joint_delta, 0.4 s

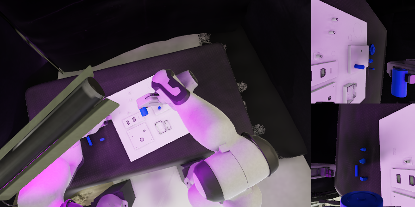R joints 14 2 -9 -145 70 118 -6, 413 -76 201, -7 83 -56, 4 -56 -83, 32. L joints 2 0 -3 -150 -77 116 98, 404 105 198, 4 -88 -48, 9 -48 87, 53. Camera 194 -61 1257, 20 -7 -98, -32 -95 0

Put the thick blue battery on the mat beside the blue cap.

R495601505590614366443468 L509549504538410367573502
